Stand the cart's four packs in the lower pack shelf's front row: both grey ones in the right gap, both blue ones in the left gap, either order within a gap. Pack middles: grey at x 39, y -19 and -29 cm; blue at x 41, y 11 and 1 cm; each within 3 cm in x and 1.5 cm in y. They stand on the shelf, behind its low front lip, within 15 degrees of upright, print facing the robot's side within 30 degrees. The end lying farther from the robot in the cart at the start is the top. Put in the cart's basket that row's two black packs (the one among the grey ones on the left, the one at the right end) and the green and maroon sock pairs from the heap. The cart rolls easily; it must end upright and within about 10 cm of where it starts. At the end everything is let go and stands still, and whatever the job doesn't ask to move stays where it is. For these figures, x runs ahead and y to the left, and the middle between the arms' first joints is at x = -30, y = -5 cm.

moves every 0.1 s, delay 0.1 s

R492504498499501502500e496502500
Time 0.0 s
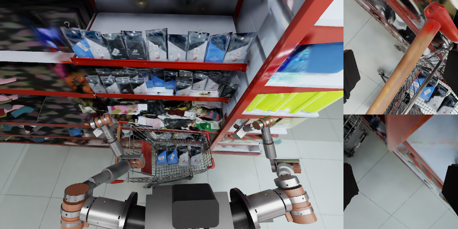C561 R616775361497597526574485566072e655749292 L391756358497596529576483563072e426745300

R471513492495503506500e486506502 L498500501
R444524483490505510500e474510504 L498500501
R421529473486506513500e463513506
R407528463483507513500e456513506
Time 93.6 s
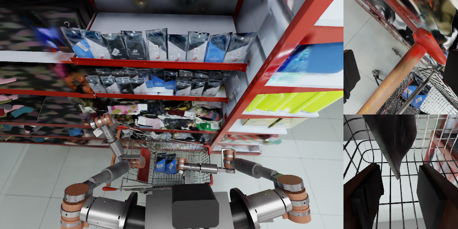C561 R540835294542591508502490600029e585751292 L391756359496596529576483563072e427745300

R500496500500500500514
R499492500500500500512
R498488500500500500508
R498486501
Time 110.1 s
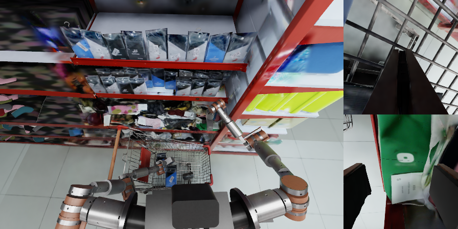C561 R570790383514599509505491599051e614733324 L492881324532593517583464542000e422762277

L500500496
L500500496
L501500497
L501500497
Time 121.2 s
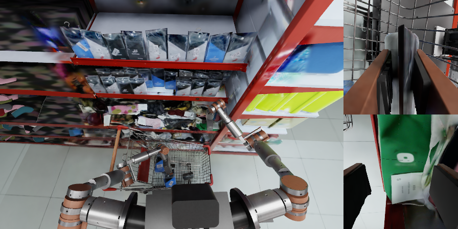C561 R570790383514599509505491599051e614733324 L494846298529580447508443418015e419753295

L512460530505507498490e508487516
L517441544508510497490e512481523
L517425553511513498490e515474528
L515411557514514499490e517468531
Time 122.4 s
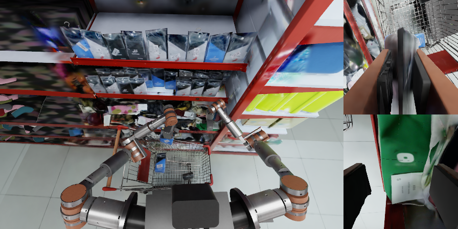C561 R570790383514599509505491599051e614733324 L493742349504600496468497405014e435716322

L494468506507502501490e504486505
L499488502e501495502
L500498500
hold
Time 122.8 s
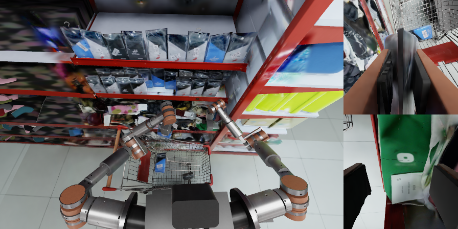C561 R570790383514599509505491599051e614733324 L492735351503600502467502406014e436710325

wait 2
L503487513504497497490e501493503
L509452543514492492490e505473508
L511410571525487487490e509450513
L507382578531485484490e510439512
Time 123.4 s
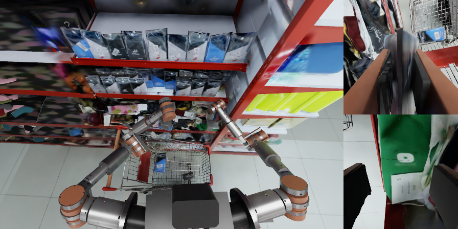C561 R570790383514599509505491599051e614733324 L494715367511597523479525405014e438701327

L499382564529486486490e509443507
L496417537519491491490e506460503
L498465514507496496490e502483501
L499494503
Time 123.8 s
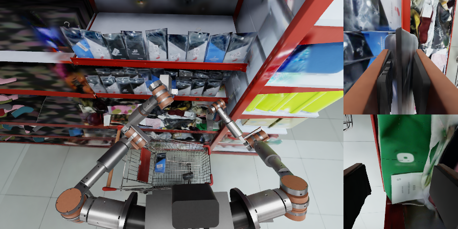C561 R570790383514599509505491599051e614733324 L493681386518584552497553415014e440684329

hold
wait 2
L501502505500500500506
L501504510
L501505511
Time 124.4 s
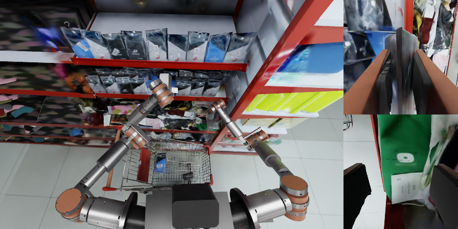C561 R570790383514599509505491599051e614733324 L493682388518584551497553415016e439683330

L501505512500500500506e487494507
L501504512e485493508
L498504513
L500504512
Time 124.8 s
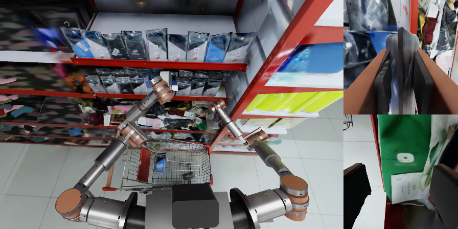C561 R570790383514599509505491599051e614733324 L493684392519584551497553415016e436682331

L501505511
L501506509
L500508507e491500504
L500509504e490502504
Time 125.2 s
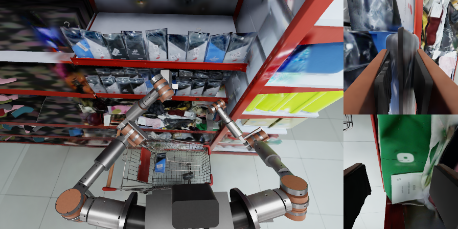C561 R570790383514599509505491599051e614733324 L494686396519584551497553415016e435682332

L498509503
L499508501
L500507501
L500507501
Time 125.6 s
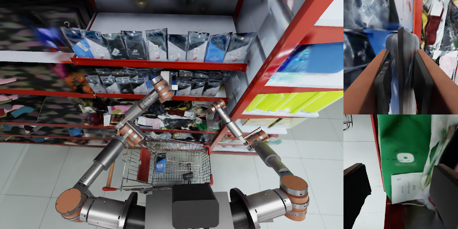C561 R570790383514599509505491599051e614733324 L494690397518584551497552415016e433683332

L500506500
L500505500
L500505501
L500505501e494501502
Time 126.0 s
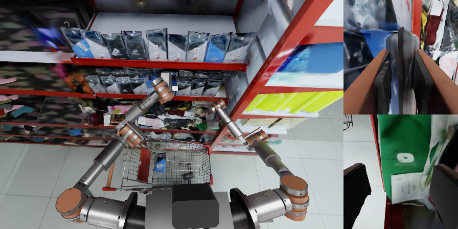C561 R570790383514599509505491599051e614733324 L494692397518584551497552415016e432685333

L500504500e493500503
L499504500
L499504500
L500503501
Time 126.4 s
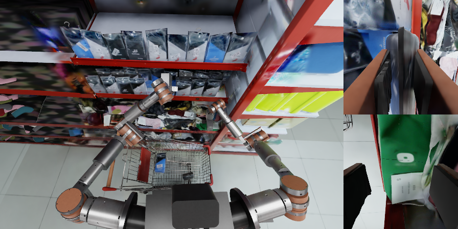C561 R570790383514599509505491599051e614733324 L494694398518584551497553415016e431685333

L500502501
L500502500
L500503500
L500503500
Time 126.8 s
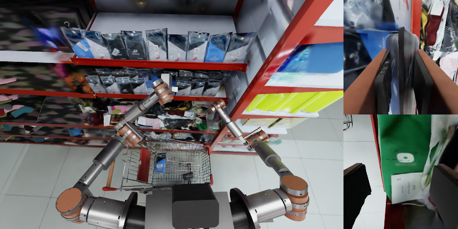C561 R570790383514599509505491599051e614733324 L494695398519584551497553415016e431686333

L500502500
L500502500
L500503500
L499503501
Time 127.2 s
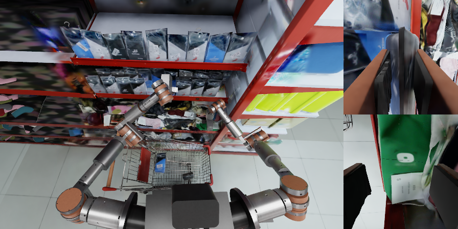C561 R570790383514599509505491599051e614733324 L494695398518584552497553415016e430687333

L500502501
L500502500
L500503500
L500502500
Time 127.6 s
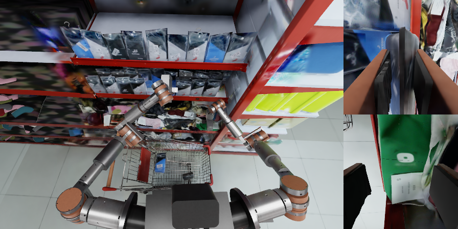C561 R570790383514599509505491599051e614733324 L494696398519584552497553415016e430687333

hold
hold
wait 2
L500500502500500500514
L500500504500500500507
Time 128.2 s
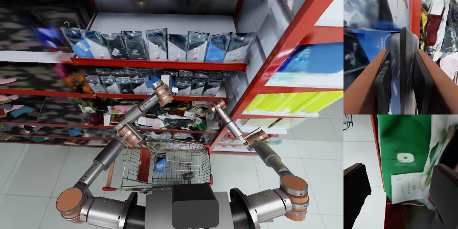C561 R570790383514599509505491599051e614733324 L494697398518584552497553415021e430688333

L500497508504501500509
L501493512509500499509
L500496507506500500500
L500496506509500500509
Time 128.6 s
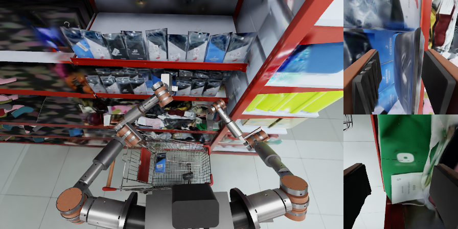C561 R570790383514599509505491599051e614733324 L494695402519580557497559419034e429689333

L501492510515500499509
L501494512516501499508
L500495513515500499506
L500497513512500500500
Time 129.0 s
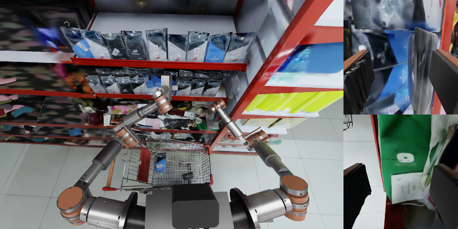C561 R570790383514599509505491599051e614733324 L494692406520566572498574433047e425694333

L500499514510500500500
L500498514509500500500
L500498514509500500500
L500499508505500500500
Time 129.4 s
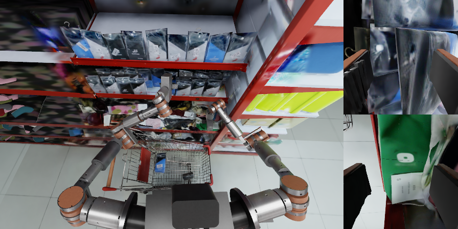C561 R570790383514599509505491599051e614733324 L494690413520553583498584447048e422699333

L500500508504500500506
L501498512507500500506e500510497
L500499514507500500500e500511497
L501501512506500500500
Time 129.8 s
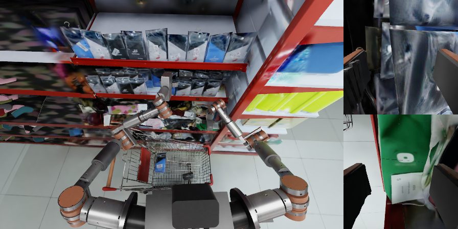C561 R570790383514599509505491599051e614733324 L495690417520546587498589454054e421701333

L500500508504500500500
L499499500
L499497494
L500497492
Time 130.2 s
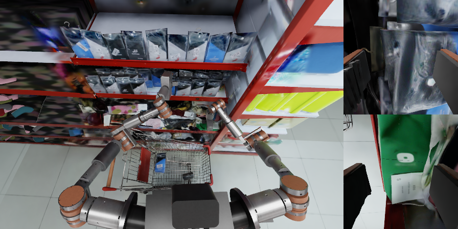C561 R570790383514599509505491599051e614733324 L494689418520543588498590457054e420703332

L500497493
L500497493
L500498494499500500500
L500498495
